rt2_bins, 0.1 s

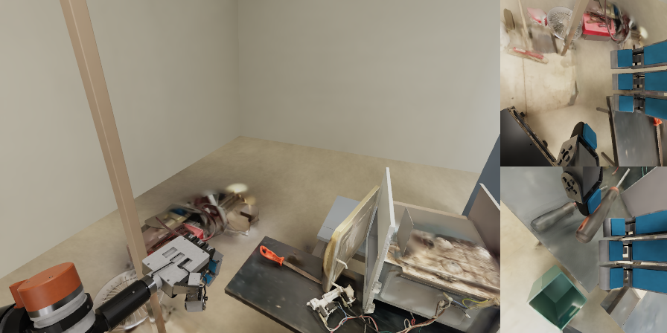R 368 -687 73, 2 2 -100, -97 25 -1, 8, tips -98 -70 133, -89 -96 125, -56 -99 109, -31 -114 104. L 534 130 113, 5 9 -99, 100 -2 5, 41, tips -100 64 136, -102 120 137, -74 133 135, -44 142 127. Base. Camera 117 0 675, 90 1 -43, 1 -100 1

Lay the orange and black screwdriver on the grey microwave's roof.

0 126 128 132 128 126 126 243 128 128 128 128 128 128 128 128 128 128 128 128 128 128 128 128 128 128 183 128 128 128 128 128 128 128 128 128 128 128 128 128 128 128
